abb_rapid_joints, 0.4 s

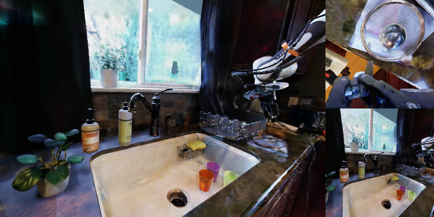R joints 30 -2 -61 -132 -23 123 124, 379 -301 155, -24 -19 -95, 62 -78 0, 88. Camera 122 604 324, 81 -54 -20, -54 -84 7
MoveAbsJ [30.5,-2.1,-61.3,-132.1,-23.2,123.4,124.0], vmax, fine, tool0;
g_MoveTo 87.8;

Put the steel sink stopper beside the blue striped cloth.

Stop;
